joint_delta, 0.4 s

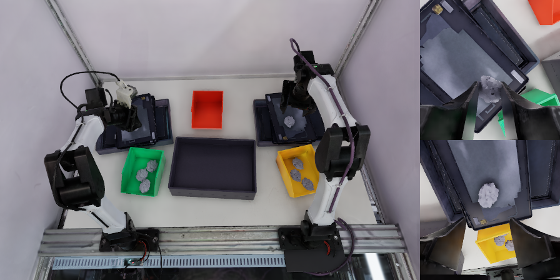R joints 3 113 108 -65 5 13, 425 -291 162, 35 -7 -93, -18 -98 1, 68. L joints 11 96 70 -27 32 30, 415 312 129, 60 -43 -68, -52 -85 7, 32. Camera -174 -1 953, 52 3 -85, -1 -100 -3

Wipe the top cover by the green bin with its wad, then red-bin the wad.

R500500500500500500499 L576513406586695689480
